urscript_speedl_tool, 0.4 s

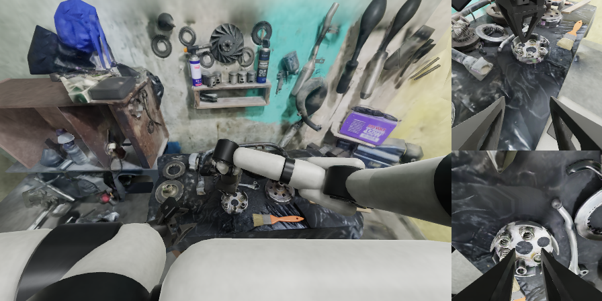R 12 577 357, -1 100 0, 38 0 93, 31. L -122 560 245, 72 47 51, 58 0 -82, 56. Base. Camera 634, 0 70 71, 100 0 0

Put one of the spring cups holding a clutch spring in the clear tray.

speedl(in_tool([-0.002, -0.001, 0.035, -0.01, 0.00, 0.00]), a=5) # right
rq_move(170) # right
speedl(in_tool([0.000, 0.000, 0.000, 0.00, 0.00, 0.00]), a=5) # left
rq_move(98) # left
set_base([0.000, 0.000, 0.000])
